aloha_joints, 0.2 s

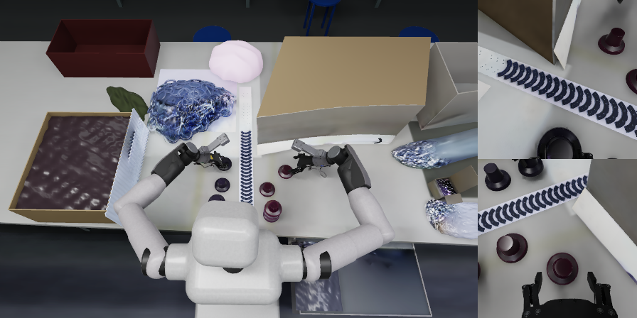R joints 50 61 -59 -77 30 21 59, 493 -260 112, 24 55 -80, 92 -40 0, 70. L joints -57 37 75 -74 -40 34 -33, 534 77 53, 27 -53 -80, -89 -45 0, 42. Camera -112 -23 1326, 46 2 -89, 2 -100 -1
[-0.988, 0.641, 1.305, -1.292, -0.702, 0.590, -0.577, 0.60, 0.867, 1.067, -1.024, -1.349, 0.519, 0.367, 1.026, 0.99]

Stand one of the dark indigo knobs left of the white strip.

[-0.977, 0.630, 1.312, -1.268, -0.696, 0.566, -0.575, 0.38, 0.867, 1.068, -1.025, -1.349, 0.520, 0.367, 1.026, 1.00]
